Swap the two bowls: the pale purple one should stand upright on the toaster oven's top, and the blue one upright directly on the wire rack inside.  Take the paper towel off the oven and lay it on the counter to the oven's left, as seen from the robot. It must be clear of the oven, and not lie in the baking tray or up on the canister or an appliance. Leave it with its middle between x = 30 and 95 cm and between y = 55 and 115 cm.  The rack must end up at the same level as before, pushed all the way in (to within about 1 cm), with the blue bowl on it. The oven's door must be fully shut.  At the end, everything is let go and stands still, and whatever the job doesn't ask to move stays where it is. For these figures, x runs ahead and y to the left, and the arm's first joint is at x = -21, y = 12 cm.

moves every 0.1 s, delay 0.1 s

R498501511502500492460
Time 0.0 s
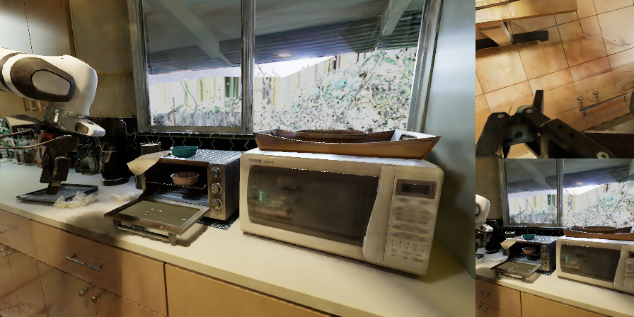C511 R375550385469594486424485564087e360466281

R496502521504500485460
R494502531506501478460
R491502535506501474471
R491500537507502473480
R493499538507502473490
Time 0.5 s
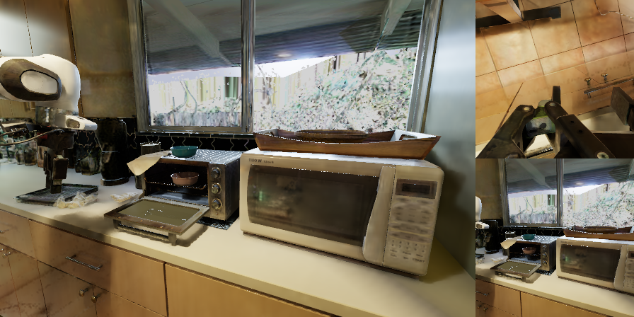C511 R372551394492599492422499563048e358466282

R494499539507502474500
R495500540507502474500
R496500542507502474500
R496500543508502474500
R497500544508502475500
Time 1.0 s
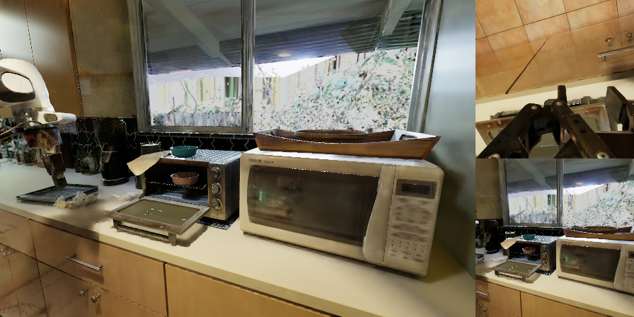C511 R369551406526597500425520564046e356466287

R498500544508502475500
R499500544508502475500
R499500545508502476500
R500501544508502476500
R501501542507503476500
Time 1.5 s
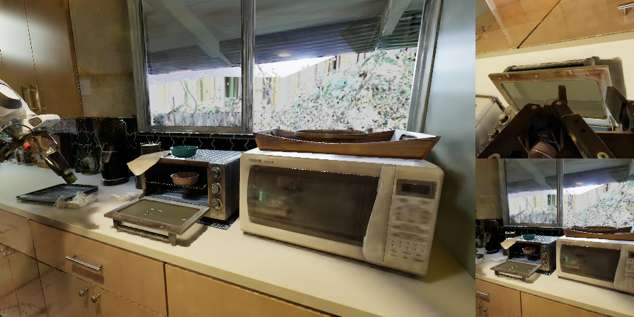C511 R368552419556582509435537566046e357467300

R502501542507503477500
R502501542507503477500
R503502543507503477500
R503504543507503477500
R503505542508503477500
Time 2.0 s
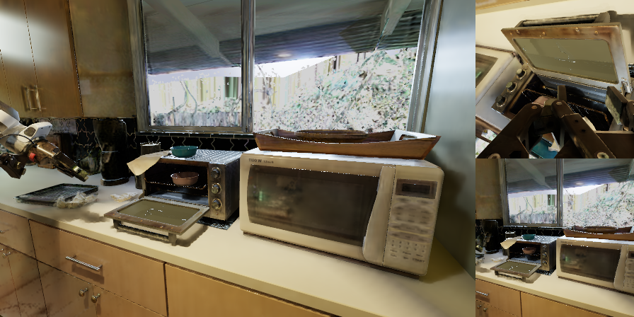C511 R370552432580558515450551570046e364471320

R503506542508503477500
R506506541508503477500
R508506540508503476500
R509505537507503477500
R509504533507503479500
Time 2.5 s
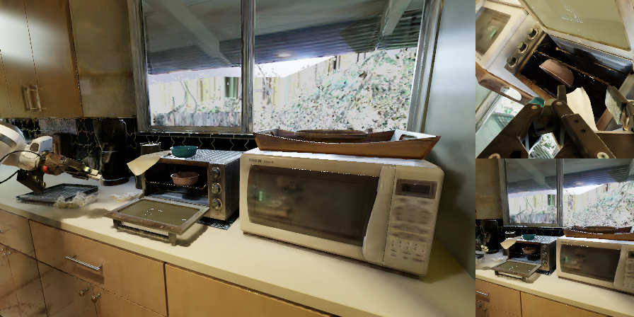C511 R373554445594530518467557575046e366482340

R508502528506502482500
R505499519505502488500
R504497515504502490500
R503494513504502491500
R503493512504502491500
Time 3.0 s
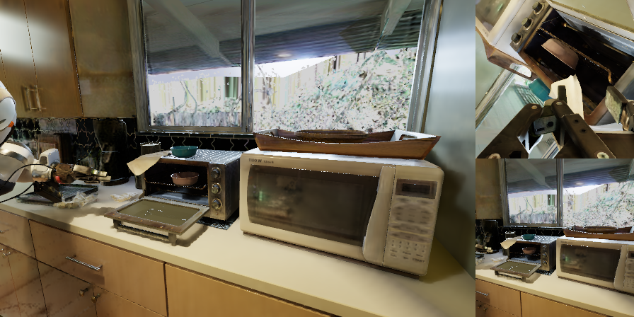C511 R376557452597514519477558578046e364491350

R503495512504501491500
R503496512504501491500
R503497511504501491500
R503497510504502492500
R502496507503502494500
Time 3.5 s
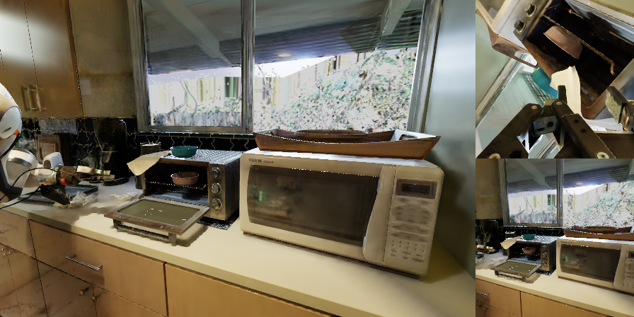C511 R377557455598504519482558579046e363495353

R500495505503501496500
R499494503503501497500
R499493502502501497500
R499493502502501498500
R500494502502501498500
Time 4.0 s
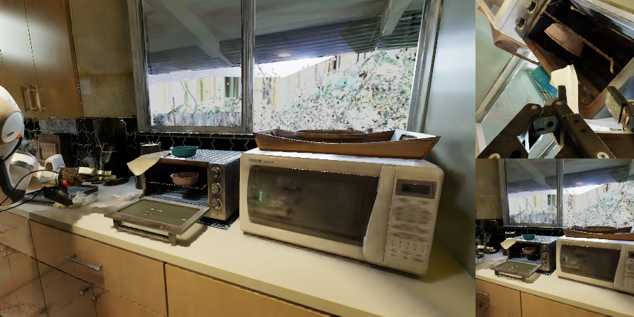C511 R377557456598502518484558580046e362497355

R500496502
R500498501
hold
hold
hold
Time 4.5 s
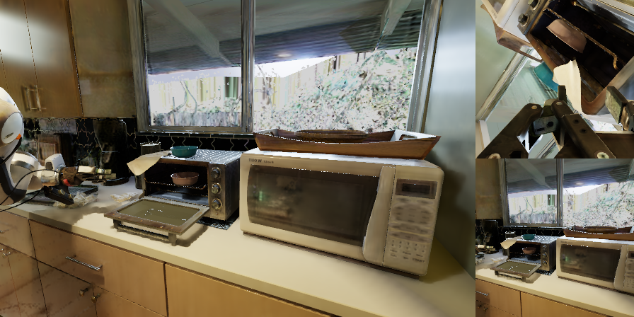C511 R377556457598501517485557581046e361497355

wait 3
R514497505
R528494510
R527495509
R532496511
R531497510498498502500
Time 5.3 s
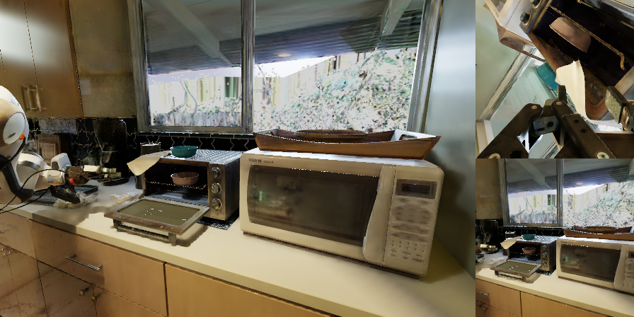C511 R385555459599499515488556582046e363498356

R529497510498497502500
R522496507498497501500
R519496506498497501500
R516496504497496501500
R515497504497496502500
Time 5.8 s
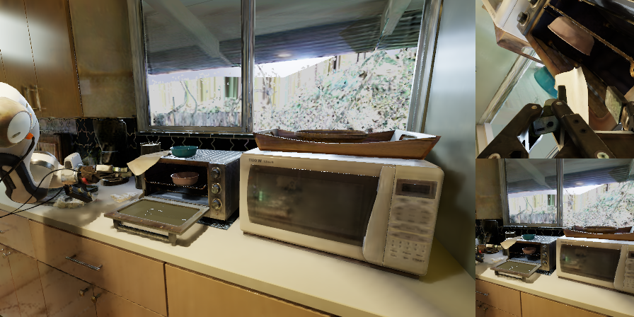C511 R392555461599499515488555583046e366497356

R514496503497496502500
R514496502497497501500
R513496501497497501500
R512497501497496501500
R512497502497496501500
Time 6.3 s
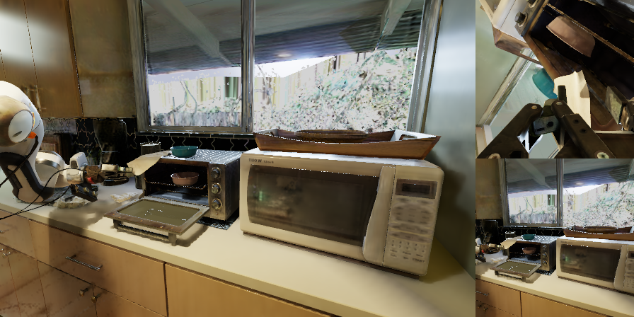C511 R396555462599499515488555583046e367497356

R510496501497496501500
R507496500497496501500
R505497499497496501500
R503497499497496501500
R503497499497496501500
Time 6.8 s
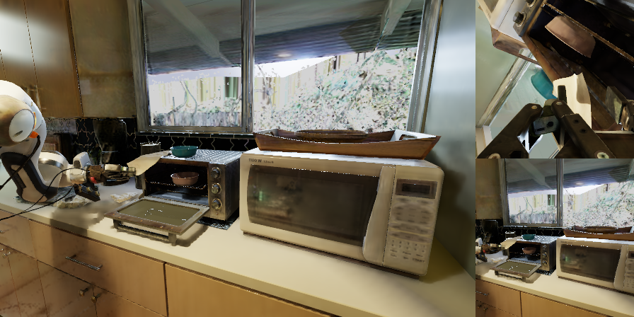C511 R398555463599499515488555583046e368497355

R503497499497497501500
R503496498497497500500
R502497498497498500500
R501498498
hold
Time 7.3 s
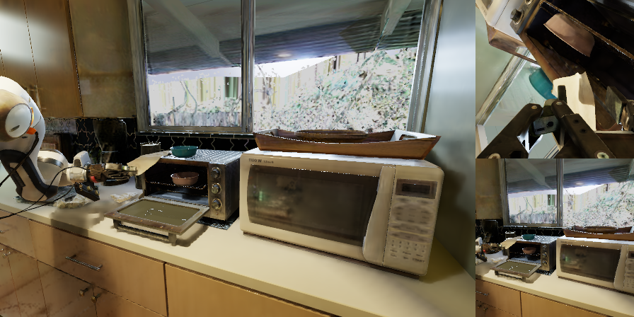C511 R399554462598500518485557581046e369495354

hold
R499502501
R499502501
R499502501
R499502501
R499502501
R499502501
R499502501
R499502501500501500460
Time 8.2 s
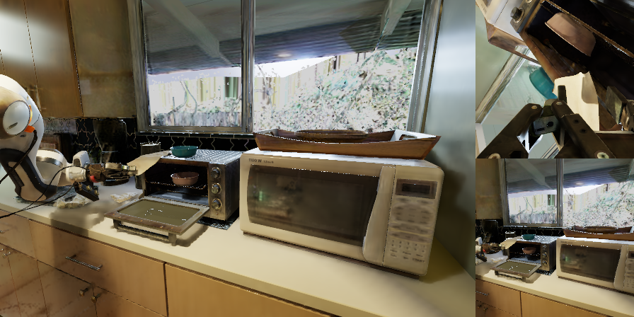C511 R399553462598500519485557581045e369494353

R499502501500501500460
R499502501500501500460
R499501501500501500467
R499501501500501500476
R499500501500501500485
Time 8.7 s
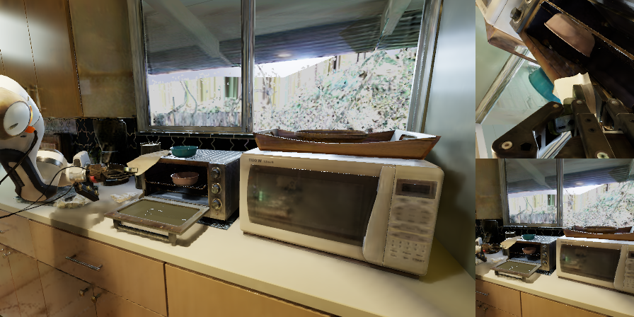C511 R399553462598500518485557581012e369494353

R499502501500500501489
R500503501500500501490
R500503500500500501490
R500503500
R500503500
R500503500
R500503500
R488497494
R475491489
R465486485
R455485483499499501490
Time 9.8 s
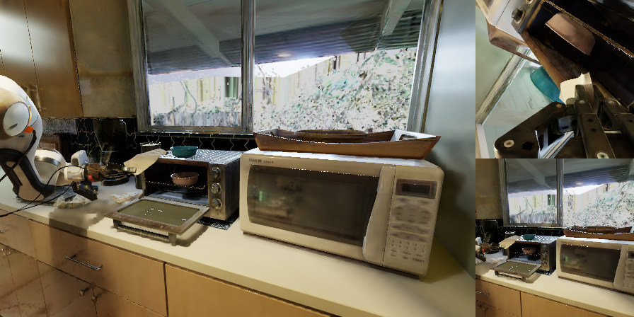C511 R393553461598501518484557581010e366494353

R452485483498498502491
R457485483497498502491
R459492487496498504491
R460500491495497505492
R459506494494496507492
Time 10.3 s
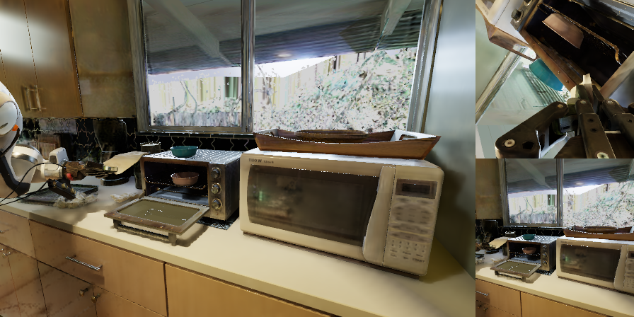C511 R377552459597506522479558579008e362493352

R468507494494497505492
R468511497494496506492
R467516500494496507492
R463516503494495508493
R471509503496497506493
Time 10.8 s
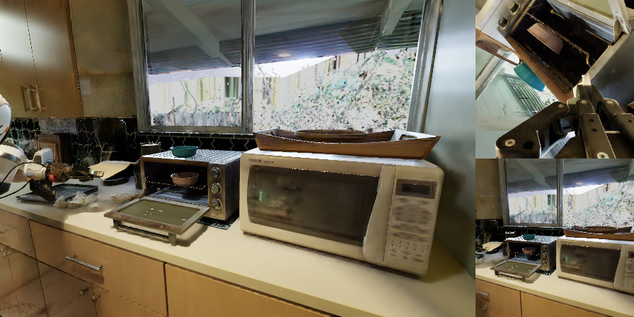C511 R363558458595517526469562572008e358494352

R472513503495496507493
R472518503495496507493
R472523503494495508493
R475529502494495508493
R478534501494495509493
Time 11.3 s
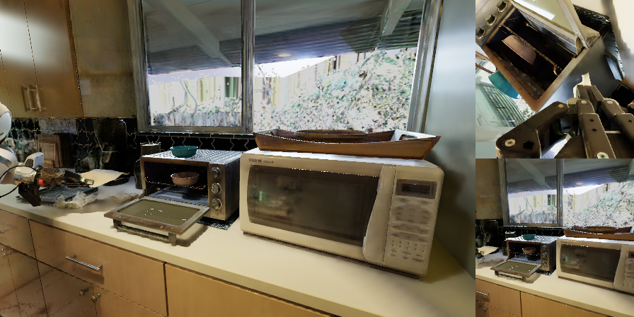C511 R350570459591529531457563565008e356497355

R482537501494495509493
R489525501496496506493
R492525500496497506493
R494527500496497506493
R494529500496496506493
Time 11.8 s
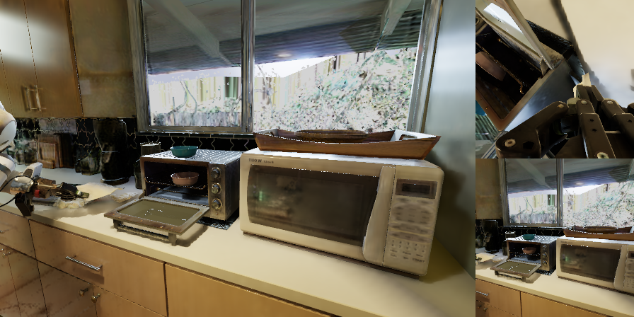C511 R345582459586539533449564558008e356500357

R496526500497497505493
R500522499498498504493
R502516499
R503511499
R503508499
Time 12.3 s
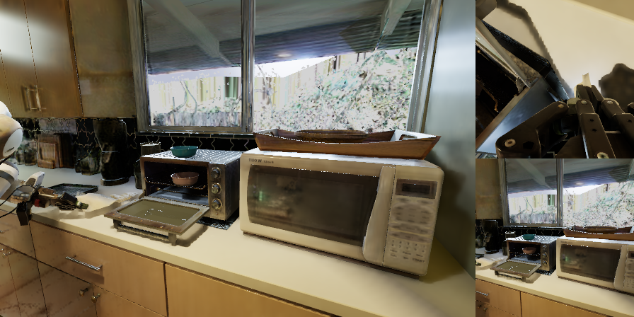C511 R343593459583545533445564553008e356504359

R503505500
R504503501503500500493
R504502502504500500493
R504502502504500500493
R504504502504500500493
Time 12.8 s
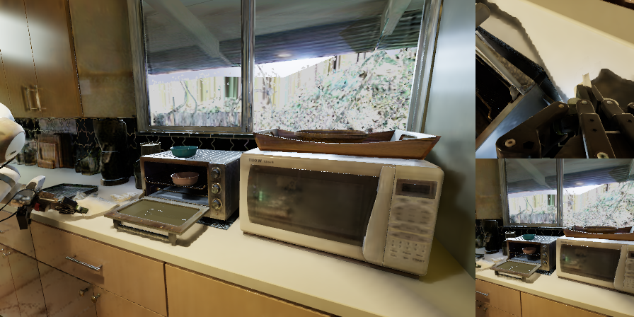C511 R343597459583546532444564553007e356505360

R504503503504500500493
R504502503504499500493
R504500503503499500493
R503499503503499499493
R503498503503499499493
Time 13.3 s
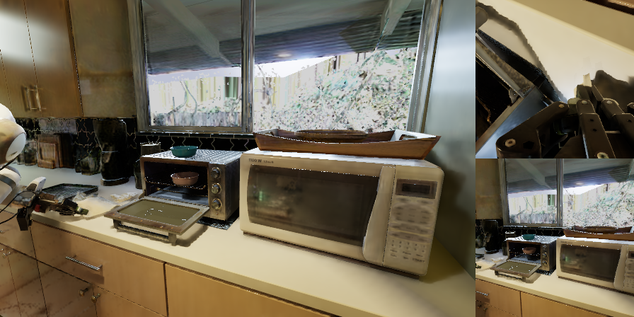C511 R343598459583546532444564553007e356506360

R503498503503499499493
R502498503503499500493
R502498501
R501498500
R501497498
R501497498
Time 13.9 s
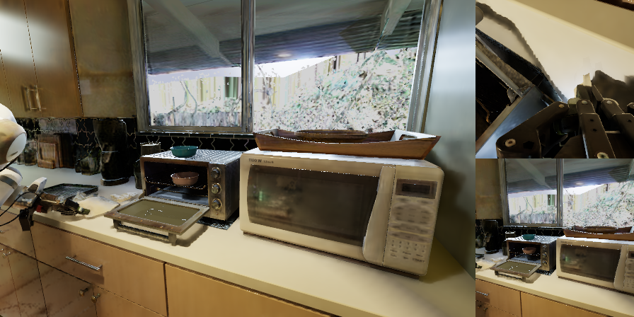C511 R344598460583545534444562554007e357506360

R501496498
R501496498
R501496499
R501496499
R501496499
R501497499
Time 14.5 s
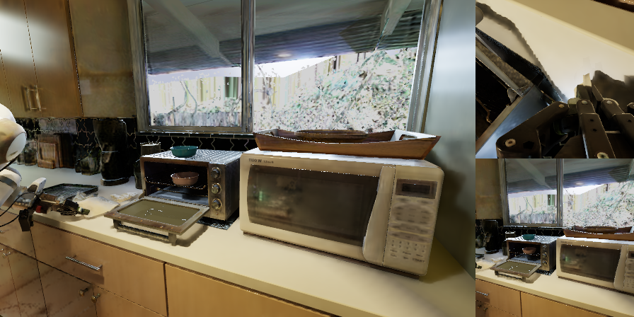C511 R344598459583545534444562554007e357505360

R501497499
R501498500
hold
hold
hold
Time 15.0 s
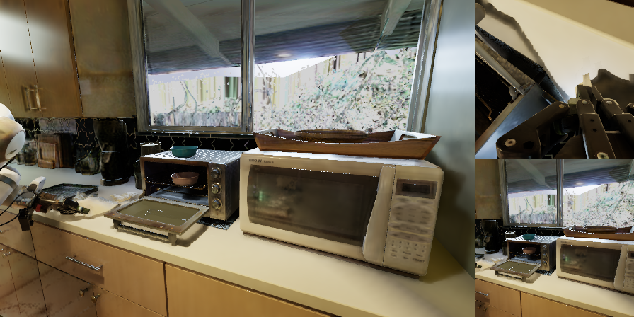C511 R344597459583544535444562554007e357505360

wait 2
R500502499500500500528
R500502499500500500528
R500502499500500500527
R500501499500501500517
R500500500500501500508
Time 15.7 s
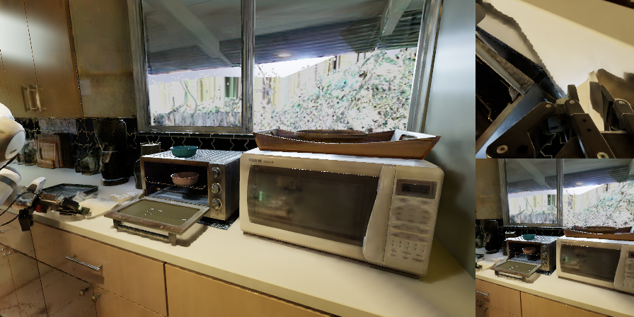C511 R344598459583544535444563554035e357505360

hold
hold
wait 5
R489499490
R479499479
R479498479
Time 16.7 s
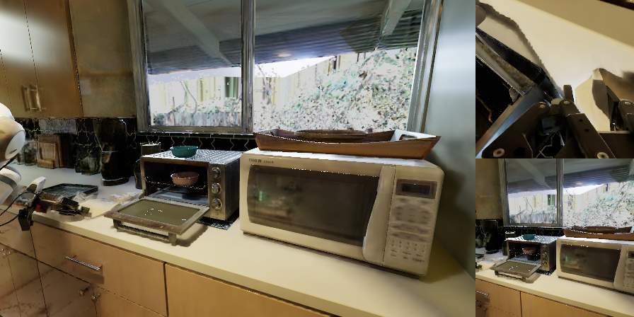C511 R342598457582545534444562555035e355504359

R476494470
R477490464
R481488463
R491478459502500499500
R501470457504500500500
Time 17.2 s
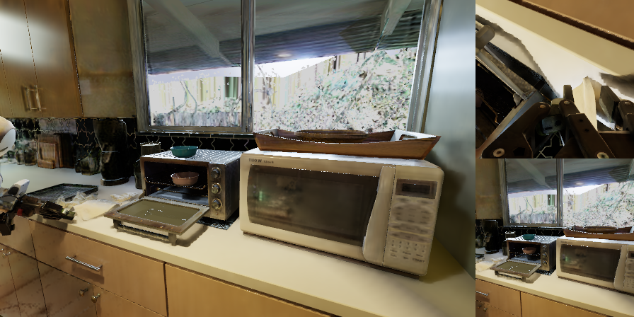C511 R334597448583546533444562555035e354501356

R523459459507502503500
R541450461510503504500
R555445465511503506500
R561444467512503507500
R563447468513503507500
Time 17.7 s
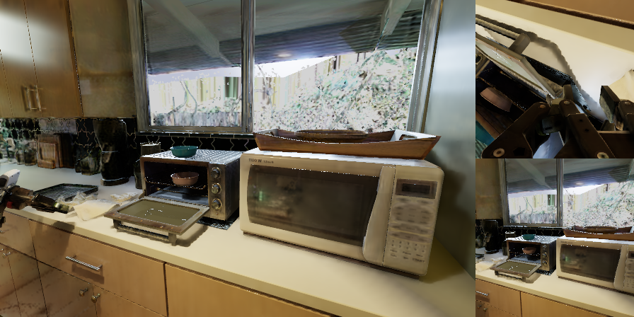C511 R345582438582548532444552565035e358486343

R562449468513503507500
R556458472512502505500
R551465476511501504500
R545472481510501504500
R544478486509501504500
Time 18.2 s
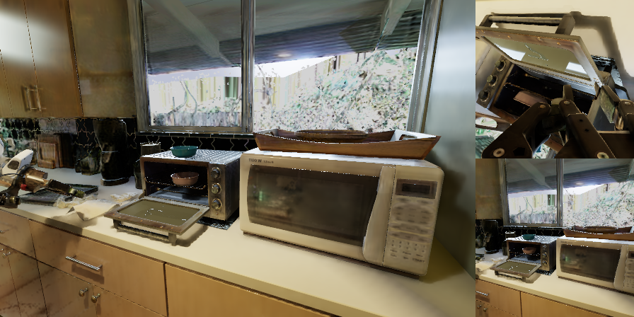C511 R365567431580550534445537575035e363472321

R545481491509501504500
R545483494508501504500
R545487498508502504500
R545489501508502504500
R545491504508501504500
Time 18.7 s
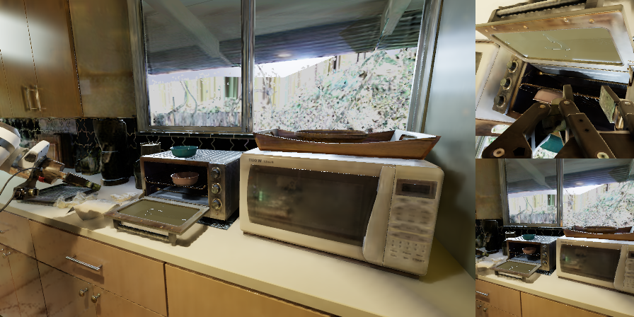C511 R384561431578552535448523582035e362468309

R532494504506499502500
R532494506506499502500
R534495507506499502500
R539494509507500502500
R532495507505499501500
